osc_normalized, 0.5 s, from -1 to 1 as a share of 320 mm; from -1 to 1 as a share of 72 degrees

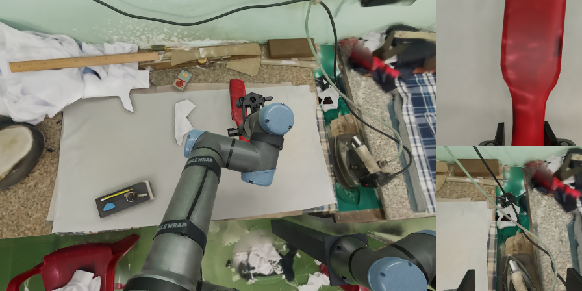R 376 -371 435, 50 -1 -87, -1 -100 1, 88. L 474 48 85, 17 10 -98, 10 -99 -8, 38. Camera 268 184 850, 21 -6 -98, -8 -100 4

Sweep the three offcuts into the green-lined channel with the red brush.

[0.000, 0.000, 0.000, 0.000, 0.000, 0.000, -1.00, -0.052, 0.435, 0.009, -0.001, -0.003, -0.016, 0.99]
